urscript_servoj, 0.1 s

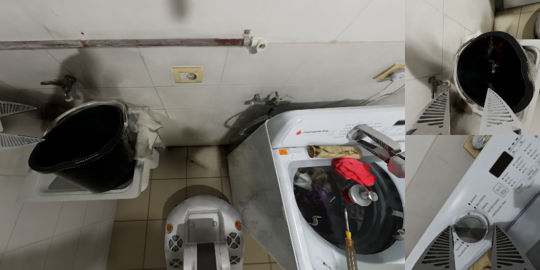R joints -40 -49 17 -53 77 -60 -2, 702 -591 78, 86 11 -50, -34 -62 -71, 89. L joints -35 60 100 -68 -1 16 -69, 711 487 203, 46 11 -88, -88 -10 -47, 78. Camera 532 23 560, 36 -2 -93, -3 -100 1
servoj([-0.7040, -0.8604, 0.3021, -0.9165, 1.3466, -1.0423, -0.0339]) # right
rq_move(65) # right
servoj([-0.6045, 1.0421, 1.7374, -1.1928, -0.0240, 0.2729, -1.1988]) # left
rq_move(89) # left

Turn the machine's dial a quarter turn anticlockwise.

servoj([-0.6826, -0.8618, 0.2920, -0.9042, 1.3427, -1.0454, -0.0354]) # right
rq_move(76) # right
rq_move(85) # left
